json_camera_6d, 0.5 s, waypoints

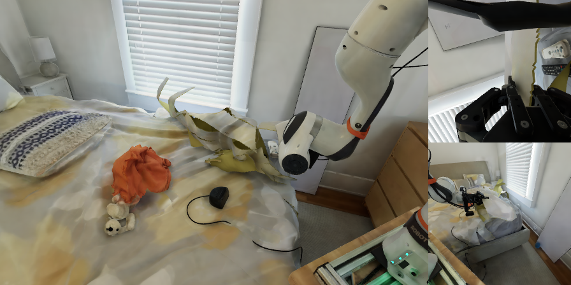R 315 -47 924, 28 -31 91, -36 84 40, 18. Camera 712, 4 -83 -56
{"arm": {"position": [0.315, -0.047, 0.924], "rotation": [0.889, 0.442, -0.120, -0.364, 0.840, 0.402], "gripper": 0.018}}

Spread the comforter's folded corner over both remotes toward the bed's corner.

{"arm": {"position": [0.317, -0.031, 0.937], "rotation": [0.890, 0.434, -0.141, -0.354, 0.852, 0.385], "gripper": 0.000}}
